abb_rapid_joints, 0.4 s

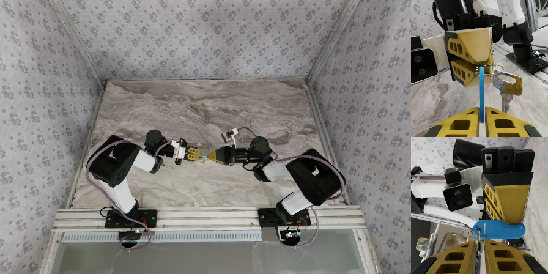R joints 32 87 19 71 -59 78, 188 -14 178, -2 100 2, 26 3 -96, 5. L joints -27 102 26 76 77 18, 205 26 149, -21 -98 -1, -92 20 -33, 2. Camera -177 0 947, 51 0 -86, -1 -100 -1
T_ROB_R: MoveAbsJ [32.2,87.0,19.0,71.2,-58.8,77.5], vmax, fine, tool0;
T_ROB_R: g_MoveTo 5.4;
T_ROB_L: MoveAbsJ [-27.0,101.5,26.1,76.5,77.0,18.2], vmax, fine, tool0;
T_ROB_L: g_MoveTo 1.8;

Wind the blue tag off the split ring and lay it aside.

T_ROB_R: MoveAbsJ [30.1,83.7,28.4,39.7,-72.9,45.9], vmax, fine, tool0;
T_ROB_R: g_MoveTo 0.0;
T_ROB_L: MoveAbsJ [-27.9,90.8,28.7,40.6,75.0,49.6], vmax, fine, tool0;
T_ROB_L: g_MoveTo 0.0;
